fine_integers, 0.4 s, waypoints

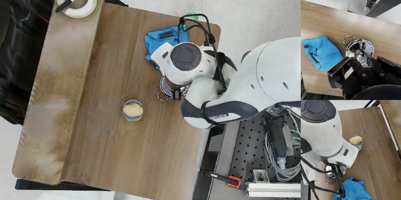R 536 -96 50, 0 0 -100, -32 95 0, 25. Camera 551 118 1175, 4 -12 -99, -95 -30 0
53643,-9640,5042,-5043,30990,20,2535

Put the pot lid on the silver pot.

53363,-9576,5220,-5073,31002,12,4535
